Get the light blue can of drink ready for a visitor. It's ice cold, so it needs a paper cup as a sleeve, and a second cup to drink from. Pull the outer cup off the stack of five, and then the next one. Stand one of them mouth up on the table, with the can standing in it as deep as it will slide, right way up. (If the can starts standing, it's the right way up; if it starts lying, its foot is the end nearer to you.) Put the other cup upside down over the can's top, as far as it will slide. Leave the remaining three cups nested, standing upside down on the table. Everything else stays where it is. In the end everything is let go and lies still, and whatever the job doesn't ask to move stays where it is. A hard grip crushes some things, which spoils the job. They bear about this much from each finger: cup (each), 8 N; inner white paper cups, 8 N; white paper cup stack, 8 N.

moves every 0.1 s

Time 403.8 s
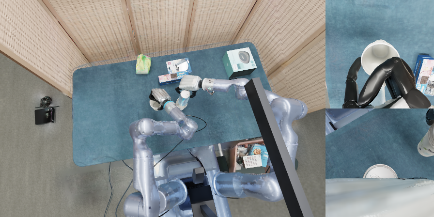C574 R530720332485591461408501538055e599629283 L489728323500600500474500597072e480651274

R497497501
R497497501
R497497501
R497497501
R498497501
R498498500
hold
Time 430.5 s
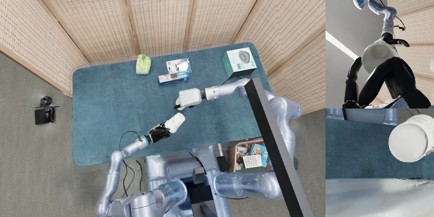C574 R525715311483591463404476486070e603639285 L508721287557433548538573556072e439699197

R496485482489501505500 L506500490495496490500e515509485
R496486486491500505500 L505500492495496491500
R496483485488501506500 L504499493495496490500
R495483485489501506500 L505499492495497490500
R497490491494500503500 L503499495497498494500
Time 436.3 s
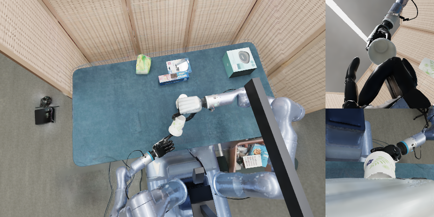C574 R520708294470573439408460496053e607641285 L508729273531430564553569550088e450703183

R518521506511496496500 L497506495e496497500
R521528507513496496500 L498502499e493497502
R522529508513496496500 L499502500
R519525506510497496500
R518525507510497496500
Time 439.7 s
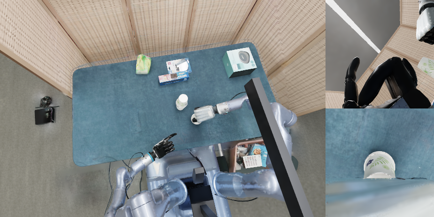C574 R553753309500600500409500458052e613659284 L508730272531430564553569550088e446700185

R500506499
R500507500
R500507500501500500500
R500507500
R500507500
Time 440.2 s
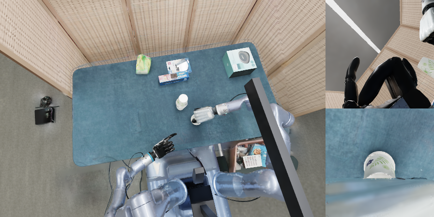C574 R553757309500600500409500458052e612662284 L508730272531430564553569550088e446700185

R499504501
hold
hold
hold
R500499500501499500530
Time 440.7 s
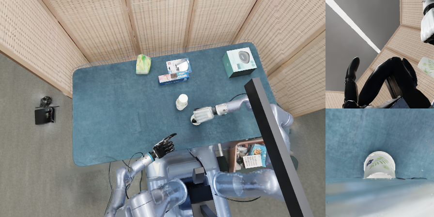C574 R553757309500600500409500458055e612663284 L508730272531430564553569550088e446700185

R500499500501499500530
R500500500500500500516
R500500500500500500506
R500500500500500500505
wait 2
R500496500
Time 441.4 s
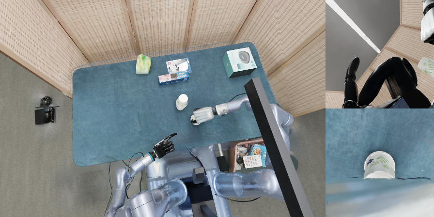C574 R553757309500600501410500457070e612662284 L508730272531430564553569550088e446700185

R500493500
R499484501
R499477501
R499468501
R499465501
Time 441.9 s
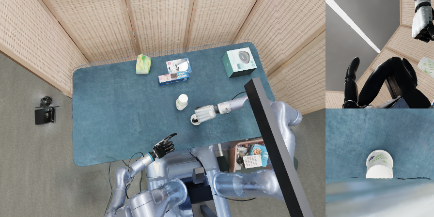C574 R553747308500600500410500457070e614653284 L508730272531430564553569550088e446700185

R499466501
R499471501
R499480501
R499487501
R499494501
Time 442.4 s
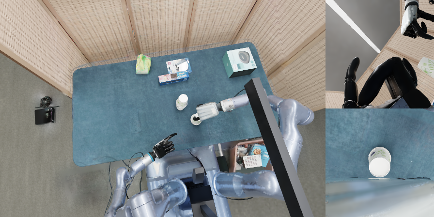C574 R553736308500600501410500457070e615643282 L508730272531430564553569550088e446700185

R499497501
hold
hold
hold
hold
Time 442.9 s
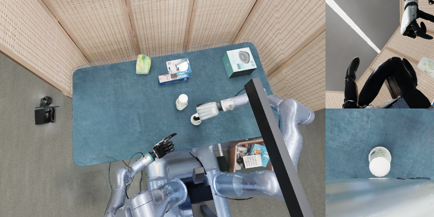C574 R553736309500600501410501457070e615642282 L508730272531430564553569550088e446700185

hold
hold
hold
hold
hold
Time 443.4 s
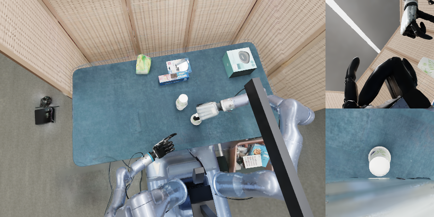C574 R553736309500600501410500457070e615642282 L508730272531430564553569550088e446700185

hold
hold
hold
hold
hold
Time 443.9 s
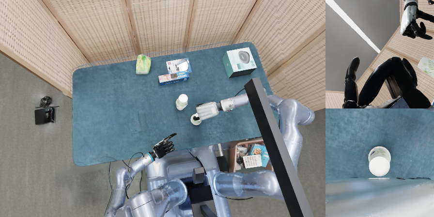C574 R553736309500600501410500457070e615642282 L508730272531430564553569550088e446700185

done
